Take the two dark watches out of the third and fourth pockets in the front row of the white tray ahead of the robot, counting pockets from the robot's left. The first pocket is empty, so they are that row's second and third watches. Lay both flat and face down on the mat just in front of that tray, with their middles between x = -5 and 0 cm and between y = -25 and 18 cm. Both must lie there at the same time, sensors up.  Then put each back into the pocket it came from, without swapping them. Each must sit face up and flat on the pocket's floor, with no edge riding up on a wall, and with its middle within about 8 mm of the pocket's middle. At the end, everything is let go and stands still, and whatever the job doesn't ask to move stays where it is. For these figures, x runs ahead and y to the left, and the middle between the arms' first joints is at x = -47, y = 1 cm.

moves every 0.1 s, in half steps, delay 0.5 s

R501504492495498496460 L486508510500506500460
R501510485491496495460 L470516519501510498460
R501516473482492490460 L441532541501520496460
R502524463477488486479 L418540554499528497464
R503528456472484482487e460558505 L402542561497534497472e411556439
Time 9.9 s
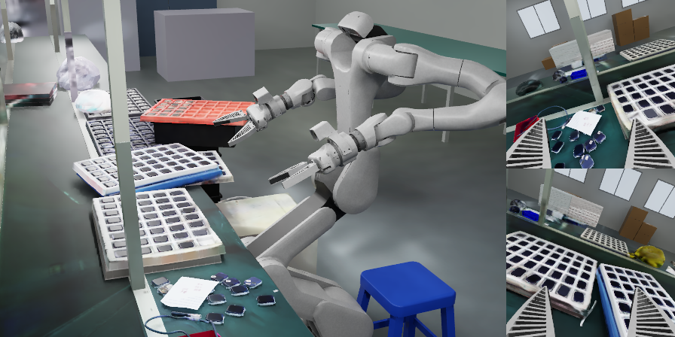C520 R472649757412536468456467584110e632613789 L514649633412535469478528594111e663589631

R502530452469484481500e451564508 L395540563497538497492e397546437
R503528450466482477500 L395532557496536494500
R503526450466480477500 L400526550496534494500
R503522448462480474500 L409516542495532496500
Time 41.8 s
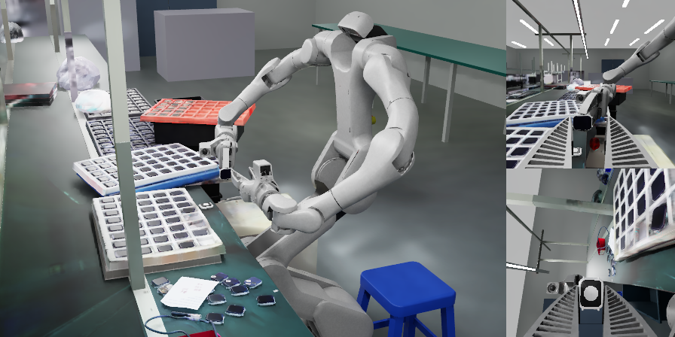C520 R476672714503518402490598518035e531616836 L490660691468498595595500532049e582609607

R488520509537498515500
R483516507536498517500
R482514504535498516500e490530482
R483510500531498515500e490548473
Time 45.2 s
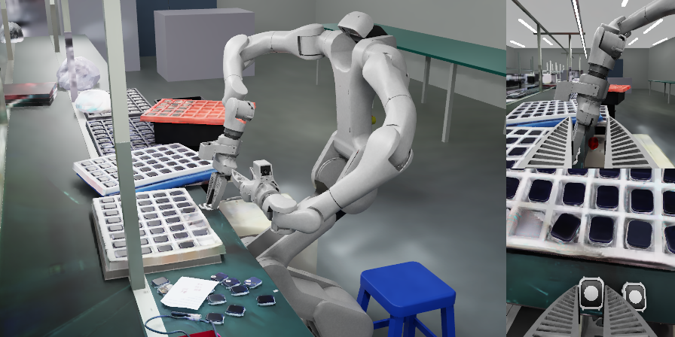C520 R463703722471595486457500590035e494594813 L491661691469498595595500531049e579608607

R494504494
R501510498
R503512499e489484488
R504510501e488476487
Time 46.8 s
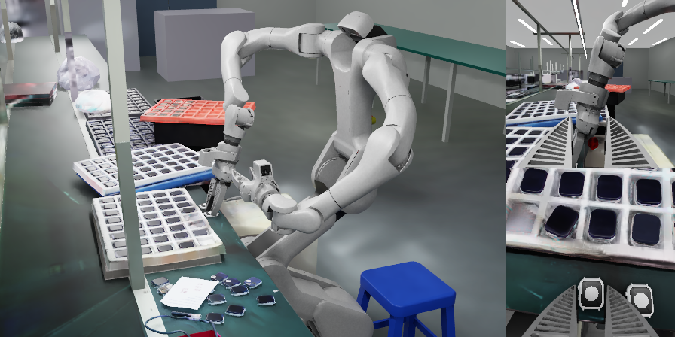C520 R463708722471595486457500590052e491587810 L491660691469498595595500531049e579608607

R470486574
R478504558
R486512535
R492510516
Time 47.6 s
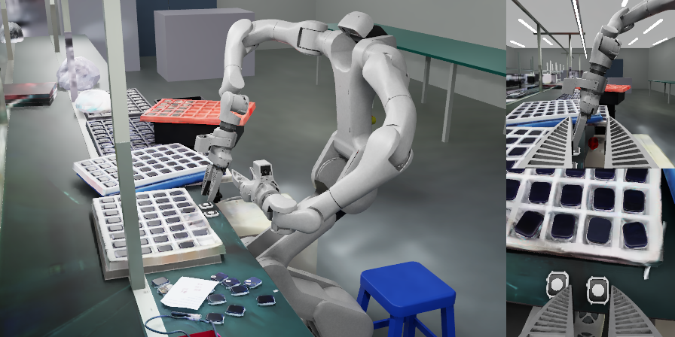C520 R458701738471595486457500591052e498580822 L491660691469498595595500531049e579608607

R497498497
hold
hold
R498512499500502500500
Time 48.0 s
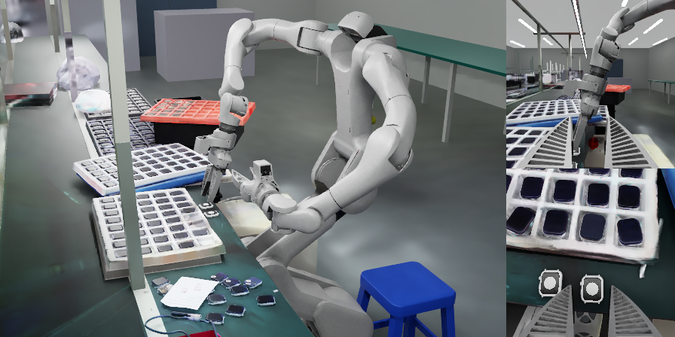C520 R459703740471595486457500590052e498580823 L491660691469498595595500531049e579608607

R496520501
R498524499500502500500
R498520499
R499516497
R498512499e489494488
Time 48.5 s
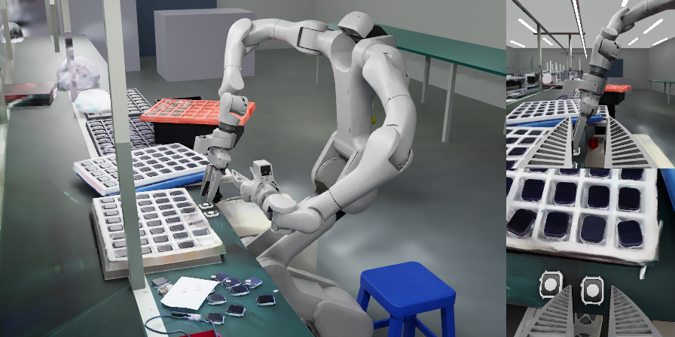C520 R458703740471595486458500591052e498580823 L491660691469498595595500531049e579608607

R498510499e489492488
R496508499
R498510499
R502512501
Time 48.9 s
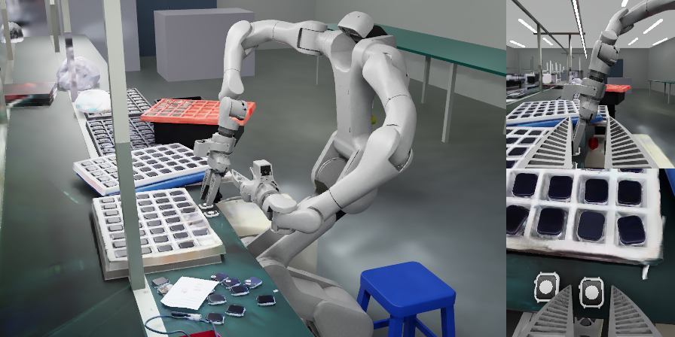C520 R458707740471595487459500591052e497581821 L491660691469498595595500531049e579608607

R503508503
R503504503
R501504503
R501504503
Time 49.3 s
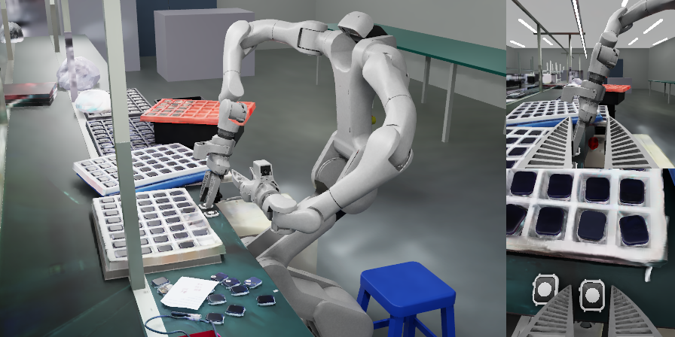C520 R457708739471595486459500591052e496580820 L491660691469498595595500531049e579608607

R501504503
hold
hold
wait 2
R500500500500500500478
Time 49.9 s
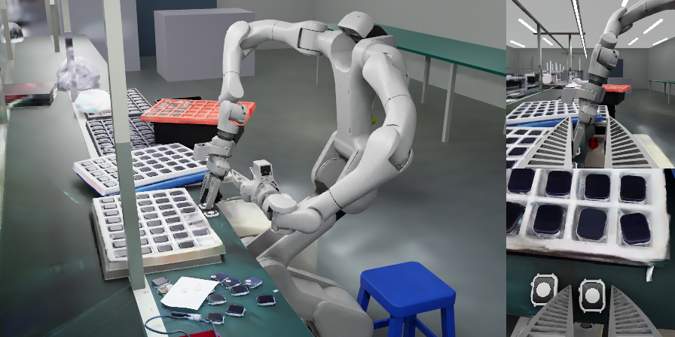C520 R457709739471595487459500591052e496581820 L491660691469498595595500531049e579608607

R500500500500500500478
R500500500500500500489
hold
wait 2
R500500500500500500506
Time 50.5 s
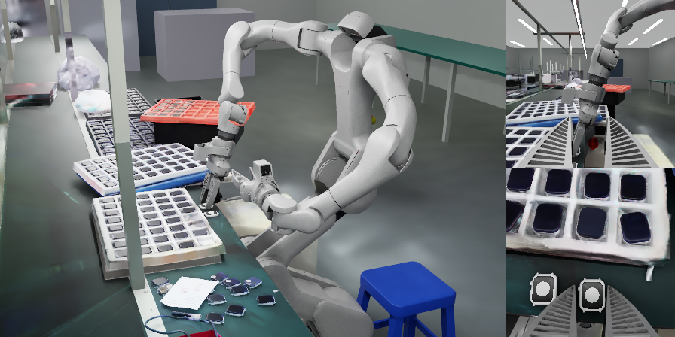C520 R457709739471595487459500591035e496581820 L491660691469498595595500531049e579608607

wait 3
R502482501
R503464499
R507442492494502498500
R511430487491502497500
R521424478472502488500
R528422468455502482500
R526428469447504482500
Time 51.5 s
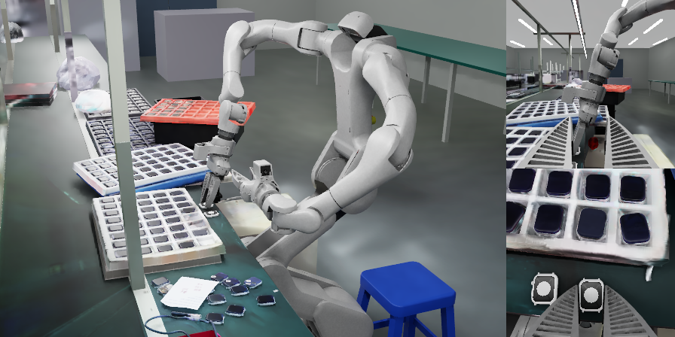C520 R458705739471595486459501591035e498579822 L491660691469498595595500531049e579608607

R523434470447504482500
R521446476452504481500
R519454477453504482500
R520460479455504482500
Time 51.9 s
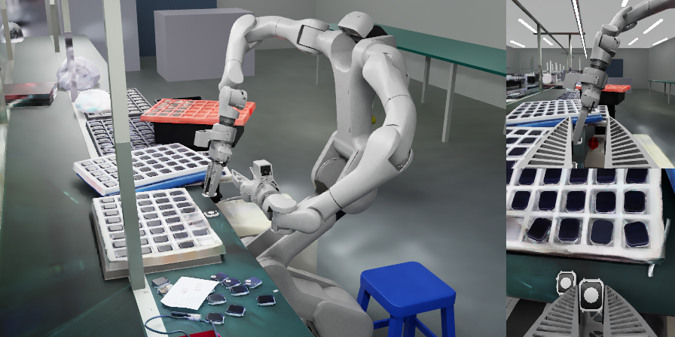C520 R462694735478593470460520589035e506578830 L491660691469498595595500531049e579608607

R499444472455504489500
R490440469456504491500
R501454473459504490500
R517468476460502486500
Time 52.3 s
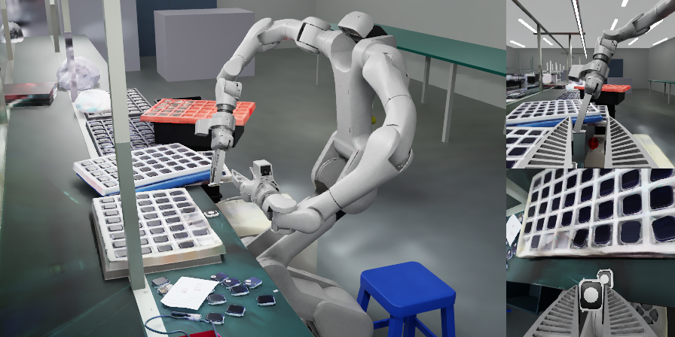C520 R471685729491579439468555577035e521582840 L491660691469498595595500531049e579608607

R523474476461502484500
R524476474462502482500
R529478472462502482500
R535478468460502482500
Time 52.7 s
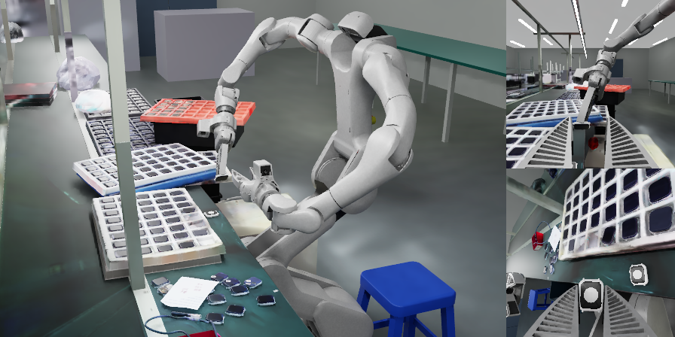C520 R472675722496557418475579556035e524581842 L491660691469498595595500531049e579608607

R539478461458502481500
R546480446460500482500
R552482436464500481500
R544494441479498488500
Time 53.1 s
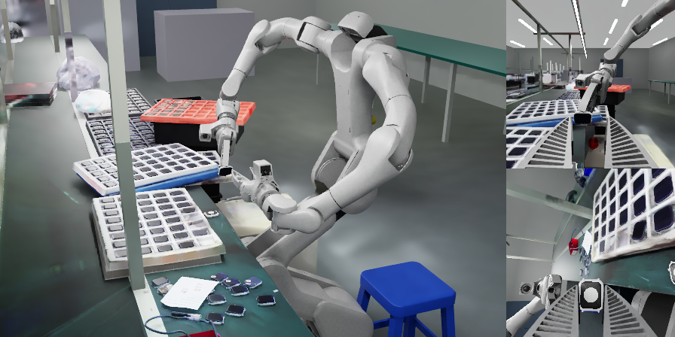C520 R477668716500531405485594530035e519583839 L491660691469498595595500531049e579608607

R531506454494498494500
R511500474e503514499
R504496489e509508505
R504502501
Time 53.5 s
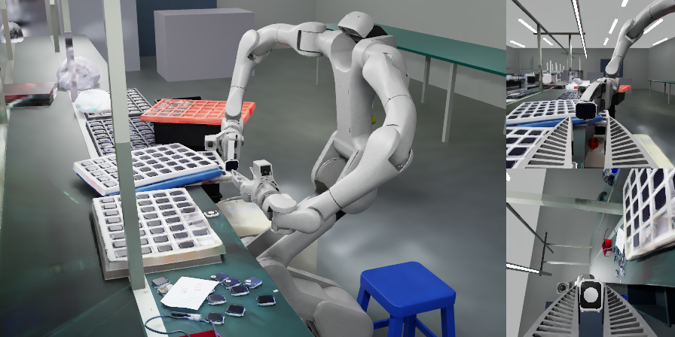C520 R483660706500502400496600502035e511588833 L491660691469498595595500531049e579608607

hold
hold
hold
hold
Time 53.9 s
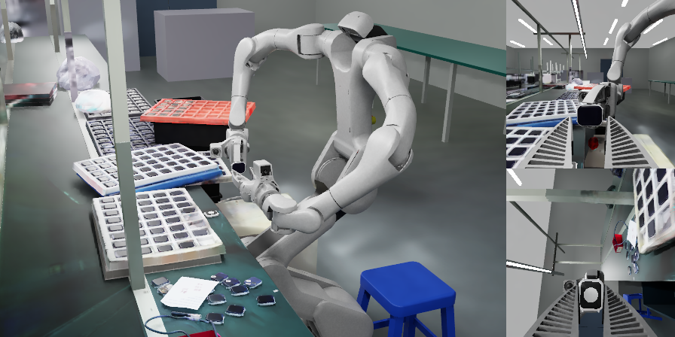C520 R487661700501499400498600499035e508593830 L491660691469498595595500531049e579608607

L498500512
L494500523
L494502534
L493502538498500499500
L495502532
L497500522
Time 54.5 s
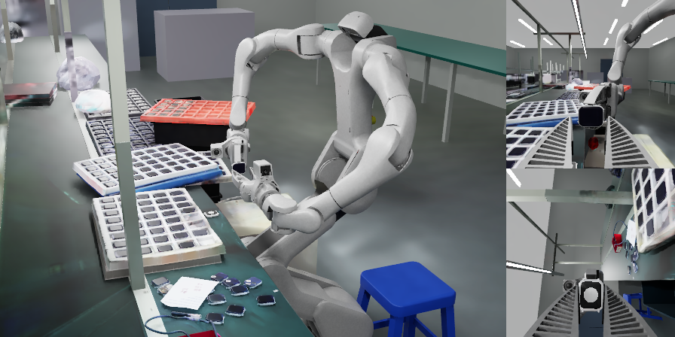C520 R487661700501499400499600499035e509593831 L490660692468498595595500532049e579608607

L498502512
L502502507
L502504505
L501504503
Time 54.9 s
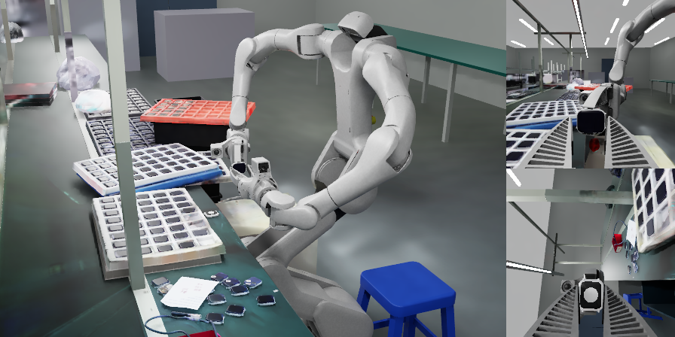C520 R487661700501499400499600499035e509593831 L489660698468499595595500532049e579608607

L501504503
L501504503
L501504503
hold
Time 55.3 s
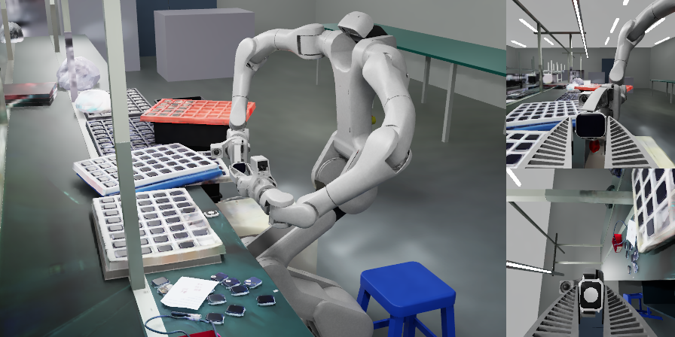C520 R487661700501499400499600499035e509593831 L488660699468499595595500532049e578608607

hold
L500500500500500500487
L500500500500500500487
L500500500500500500493
L500500500500500500495
L500500500500500500495
L500500500500500500495
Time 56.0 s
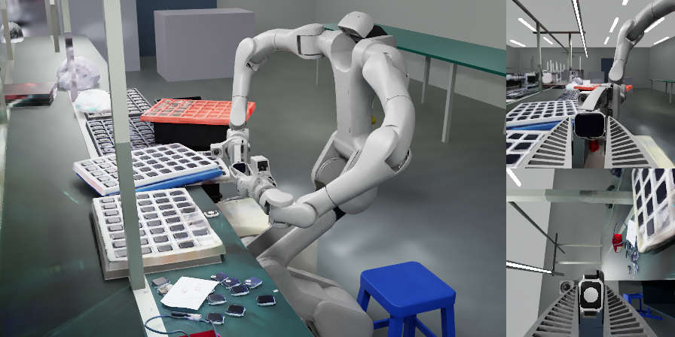C520 R487661700501499400499600499035e509593831 L488660699468499595595500532043e578608607

L500500500500500500505
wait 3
R500500500500500500520
R500500500500500500520
R500500500500500500513
hold
hold
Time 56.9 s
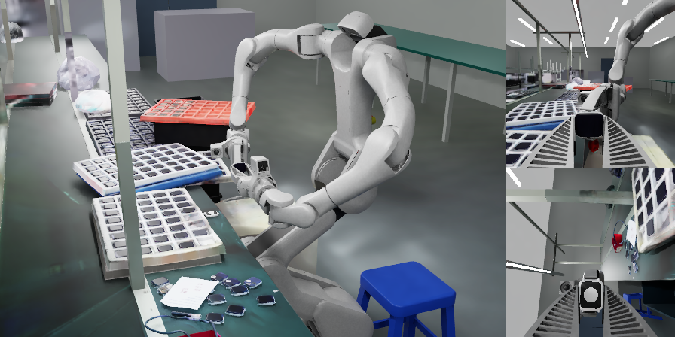C520 R487661700501499400499600499035e509593831 L489660699468499595595500532042e578608607

hold
hold
R492502518
R485502537
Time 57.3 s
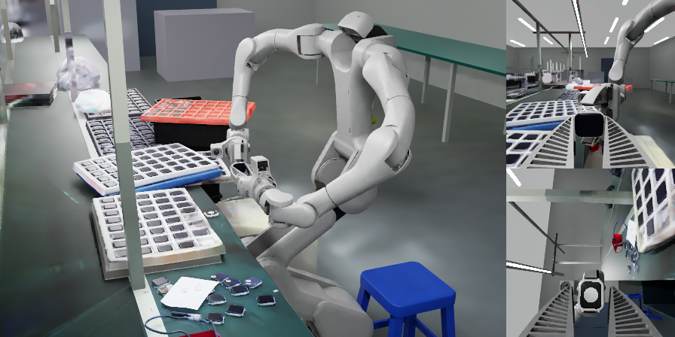C520 R487661700501499400499600499052e509593831 L489660699468499595595500532042e578608607

R468518555518500508500 L504502482
R458532560535500514500 L509502463
R449524544540502518500 L488510443485500495500
R452518528541500521500 L468522434470500489500
R457514519540500520500 L453520446458500487500
R461512514538500519500 L450516461455500489500
R468514512538498518500 L455510472455500489500
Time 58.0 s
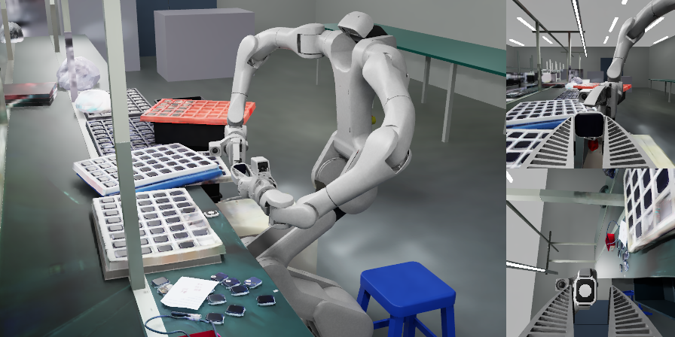C520 R484666709502512401495599511052e513589834 L489661697469499595595500531042e578606606

R471514511538498518500 L459508477458498487500
R473518510540498518500 L462506482460500488500
R476520509540498518500 L464506483462500489500
R477522507542498519500 L464504487462500489500e471476503
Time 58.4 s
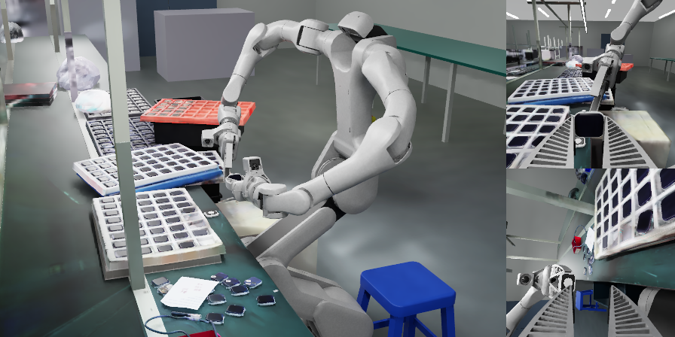C520 R476673715499544410481588543052e520583840 L482668686471530591595499531042e578595603

R473524505544498520500 L467506493462500489500e461482508
R475530504548498521500 L473514499462502487500
R477536505552496520500e405440433 L471512498460502486500
R483546507554496521500e394450408 L465508496458502487500
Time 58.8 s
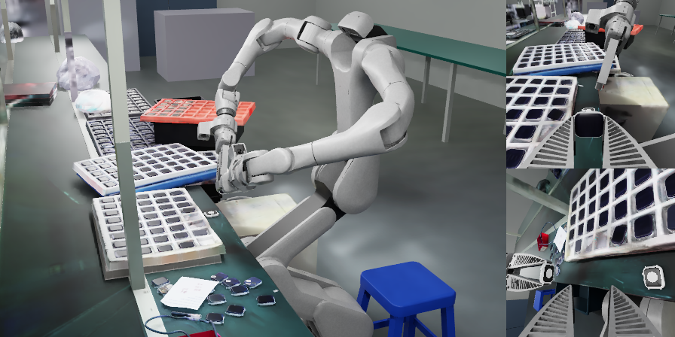C520 R472679719494569427471568567052e518579839 L475672682474558578595499532042e574587601

R485554507554496521500 L463508498456502487500
R494566506551496518500 L458512498453502484500
R497572503547496516500 L452514498451502483500
R501566503526496509500 L451516502452504485500
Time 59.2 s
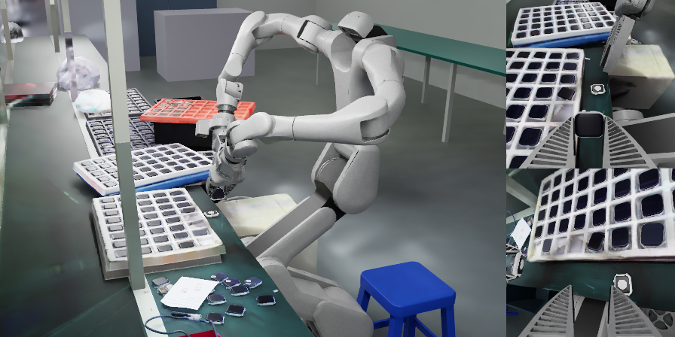C520 R465685721482588455463536585052e505572828 L470676679481579558595499533042e562582605

R507558498510498501500 L453518503455504489500
R501534504 L460526505463502489500
R499514502 L466534507467502491500
Re495480485 L480538508483502494500e458492589
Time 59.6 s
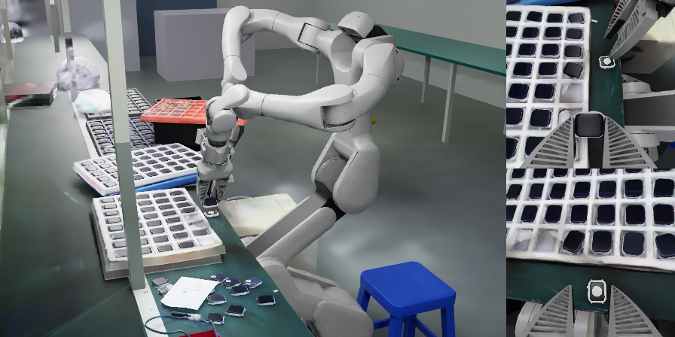C520 R462696722471594484458502591052e490569810 L463682675493596527594498533042e542576620

R496500499e495476483 L489536513e482498547
R490496499 L490516505
R495500502 L498504506
L502502507
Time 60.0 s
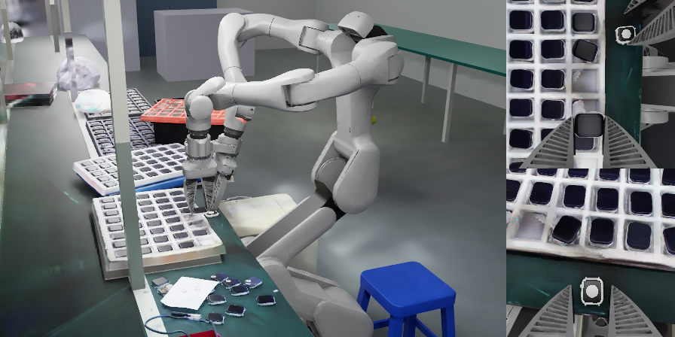C520 R463702722471595487458499591052e486571802 L457689674500600504595499532042e527572637

L502502505
L504502506
L503500503
hold
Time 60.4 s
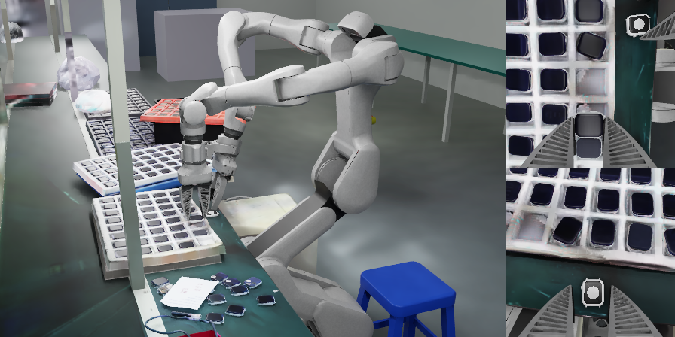C520 R463702722471595487458500591052e485569801 L455693674501600501595499532042e523571646

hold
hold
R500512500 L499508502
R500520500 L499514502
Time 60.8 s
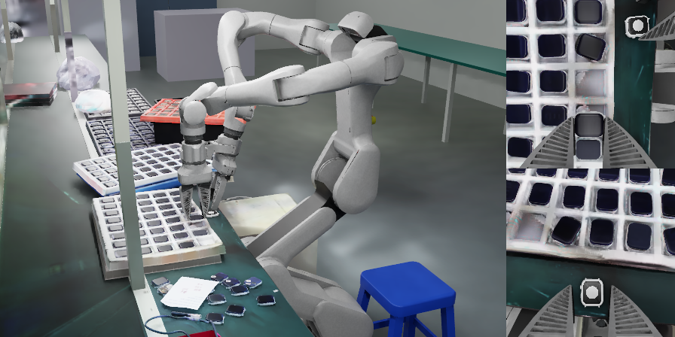C520 R463702722471595487458500591052e485569800 L455693675501600502595499532042e523572646

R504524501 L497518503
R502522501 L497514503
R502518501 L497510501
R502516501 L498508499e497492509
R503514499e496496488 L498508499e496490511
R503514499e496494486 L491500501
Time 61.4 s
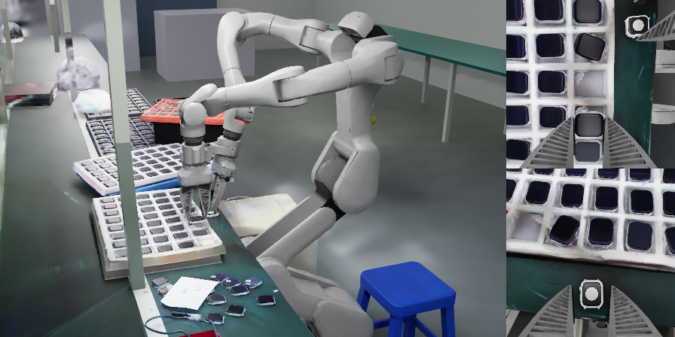C520 R463704722471595487459500591052e485570800 L455695675501600502595498532042e523572647

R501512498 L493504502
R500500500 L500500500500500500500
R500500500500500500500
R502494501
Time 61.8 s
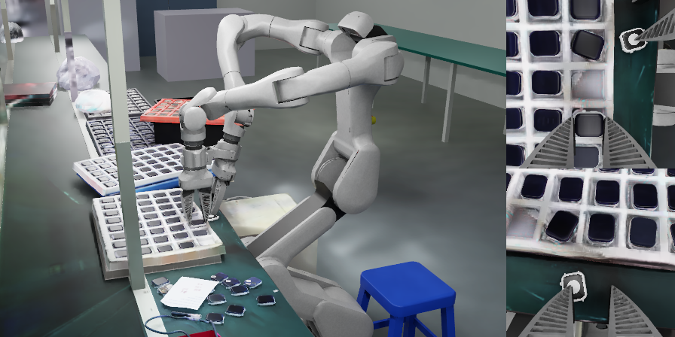C520 R463707722471595487459500591052e485572799 L456697675502600502595497532042e522573648

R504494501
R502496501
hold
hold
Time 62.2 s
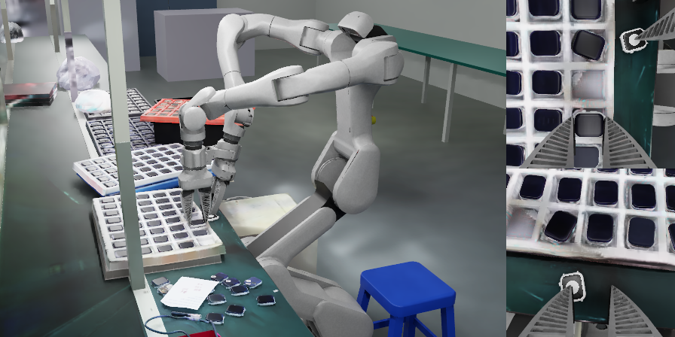C520 R462707722471595487459500591052e485571799 L456697675502600502595497532042e522572648

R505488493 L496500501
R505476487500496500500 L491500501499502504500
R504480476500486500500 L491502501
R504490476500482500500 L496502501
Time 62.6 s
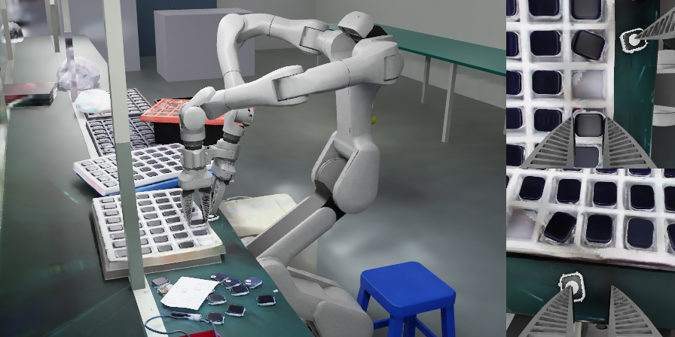C520 R462706722470595487459500591052e485570799 L456697675502600502595497532042e522572648

R502494475500482500500 L497502497
R500494481500486500500 L497502497
R500496483500488500500 L497502497
R500500483500490500500 Le497492509
R499500485499492502500 L496502499e496492511
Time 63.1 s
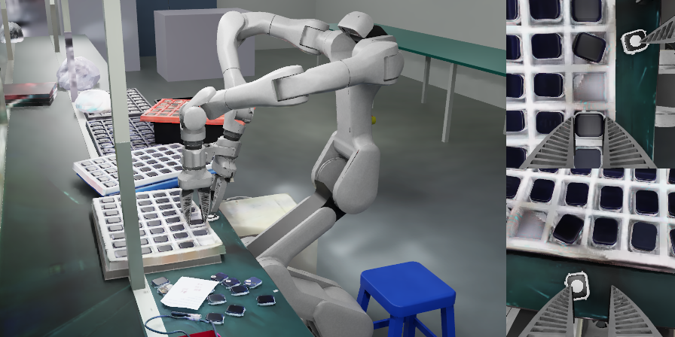C520 R463703720472595486454499589052e484569798 L455697676501600502595499531042e522572648

R501502485499490502500 L496496501
R505504485500490500500 L497498501
R505504491501494498500
R502502494
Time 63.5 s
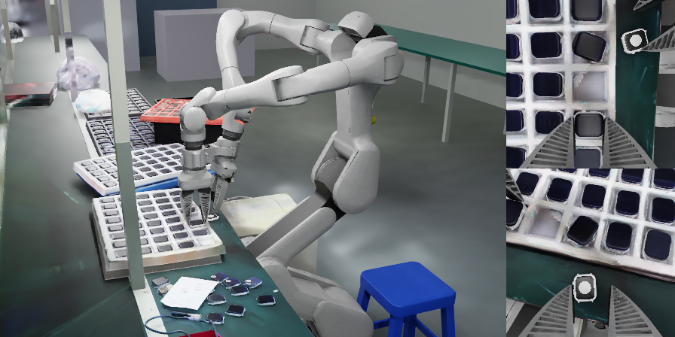C520 R463703717473595484447499585052e484567796 L455698675501600502595499532042e522572649

hold
R503500497
R503500497
R503500497
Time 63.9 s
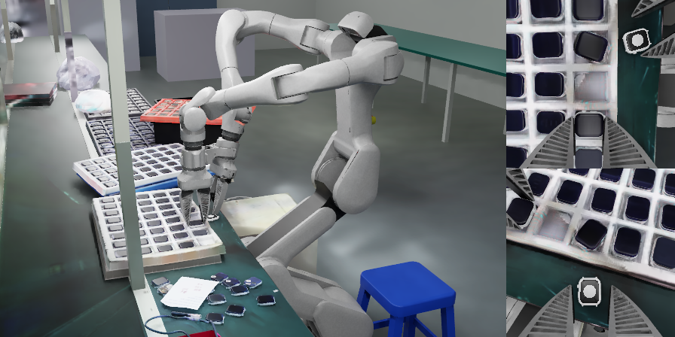C520 R463703715474595483443499582052e484567795 L454698676500600502595499532042e522571649

hold
hold
hold
R501510498 L500502500501500498514
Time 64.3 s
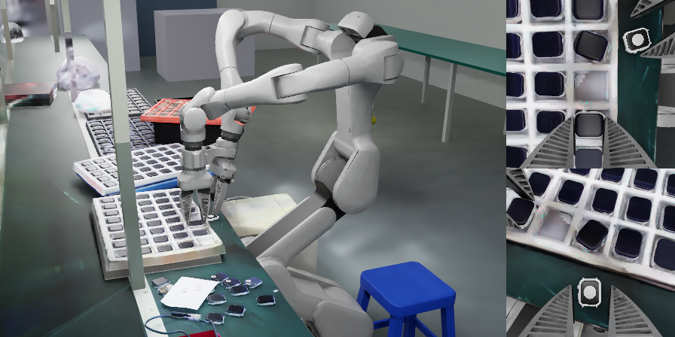C520 R463703715474595483443499582052e484567795 L455698676500600502595499532042e522571649

R501518498 L500502500500500500506
R499518497
R497512497
R496510499
R496510499
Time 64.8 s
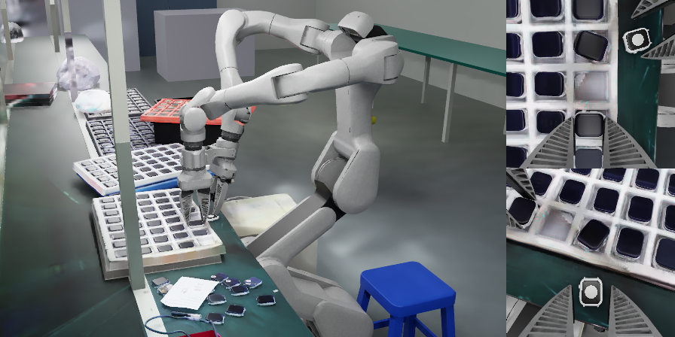C520 R464704715475595483443499582052e483568794 L455698676501600502595498532044e522571649

R496510499
R496506499
R496506499
R496510501
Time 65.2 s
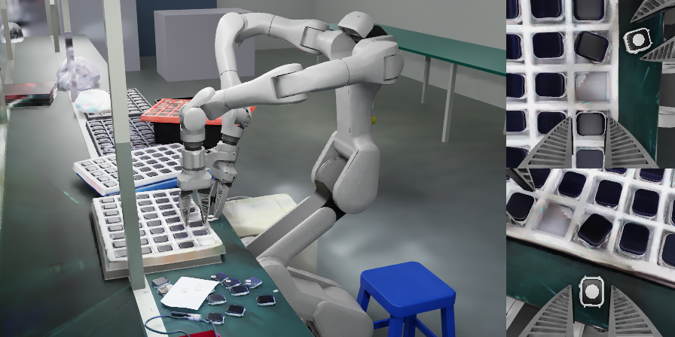C520 R464707714475595483442500582052e483570793 L454698676500600502595499531048e522571650

R496508501
R497504501 Le498494506
Le498494506
hold
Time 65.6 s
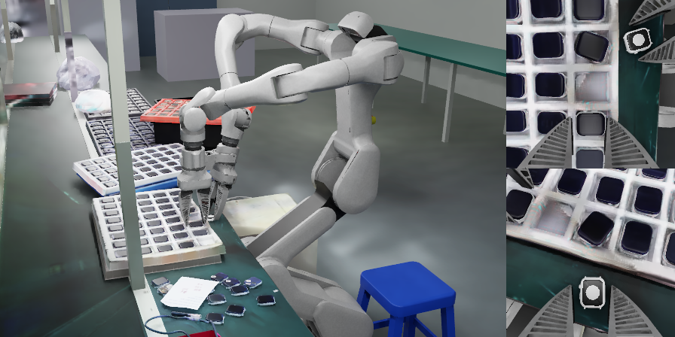C520 R464708714475595483442500582052e483571793 L454698676500600502595499531048e522571650

hold
hold
hold
hold
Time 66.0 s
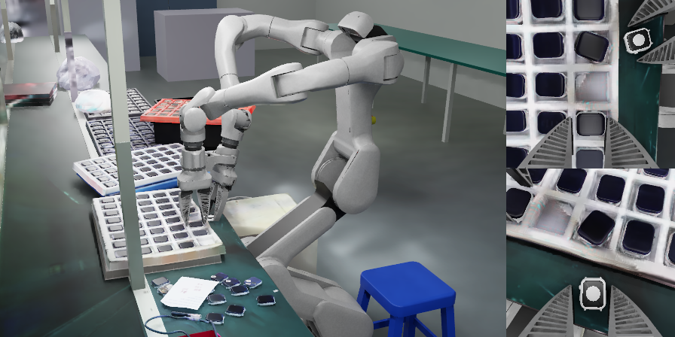C520 R464709714475595483442500582052e483571793 L454698676500600502595500531048e522571650

hold
hold
R500500500500502500478
R500500500500502500478
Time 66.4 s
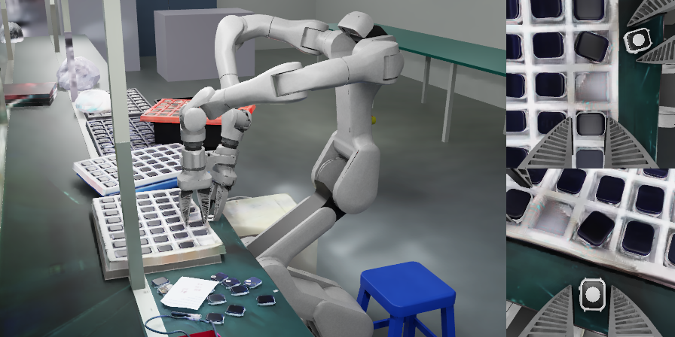C520 R463709714474595482443500582052e483572793 L454698676500600502595500531048e521570650

R500500500500500500489
hold
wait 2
R500500500500500500506
hold
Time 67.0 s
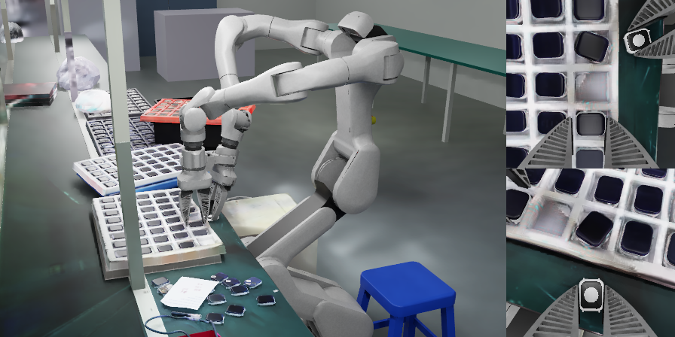C520 R463709714474595483443499582035e483571793 L454698676500600502595500531048e522570650

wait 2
R501482498 L504480499
R503464499 L508460501
R503444499491502497500 L518448502510498501500
R503432497481504493500 L523444502519498507500
R506428500467506484500 L527450495528498512500
R511426498455508478500e568502640 L532456494535498514500
R511432500449510476500e584526642 L535464495543498515500
R514442503449512476500 L539470497547498516500
